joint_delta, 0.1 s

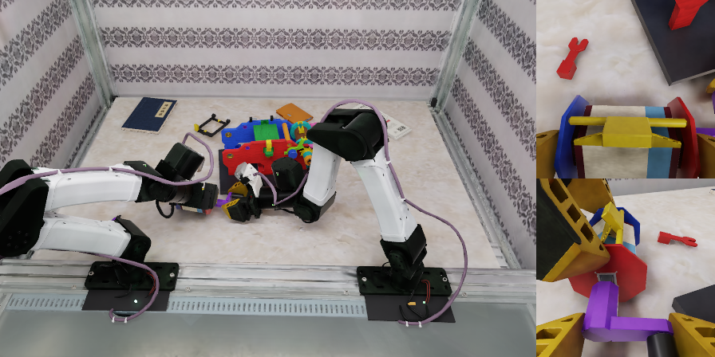R joints 53 122 37 68 -26 -4, 216 103 32, 17 95 -27, 98 -19 -5, 53. L joints -43 49 19 -22 -21 -23, 210 191 62, 67 -13 -73, -20 -98 -1, 82. Camera -534 -14 820, 73 2 -69, 2 -100 0

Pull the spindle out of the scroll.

R488489463522487497458 L499501500500498497459
